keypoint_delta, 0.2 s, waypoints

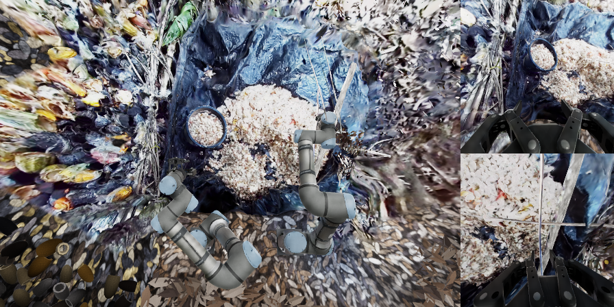R 479 1693 610, 5 100 -5, 99 -6 -13, 38. L -325 1454 366, 4 88 47, 100 -3 -3, 88. Camera 1970, -5 95 30, 100 5 0

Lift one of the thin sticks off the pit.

R510538525495499486503498484
